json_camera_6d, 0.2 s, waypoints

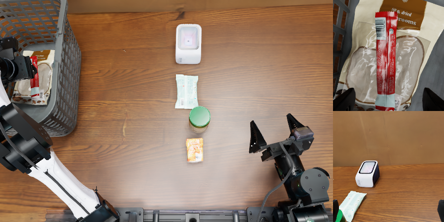R 274 29 731, -23 -90 37, 97 -17 17, 101. L -456 -122 900, -1 -5 100, 98 -21 0, 63. Camera 915, -5 -33 -94
{"right": {"position": [0.274, 0.029, 0.731], "rotation": [0.090, -0.397, -0.913, 0.970, -0.173, 0.170], "gripper": 0.101}, "left": {"position": [-0.456, -0.122, 0.900], "rotation": [-0.211, -0.976, -0.047, 0.977, -0.211, 0.004], "gripper": 0.063}}

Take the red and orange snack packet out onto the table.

{"right": {"position": [0.274, 0.029, 0.730], "rotation": [0.090, -0.396, -0.914, 0.970, -0.174, 0.171], "gripper": 0.101}, "left": {"position": [-0.456, -0.124, 0.909], "rotation": [-0.200, -0.979, -0.049, 0.980, -0.200, 0.009], "gripper": 0.051}}
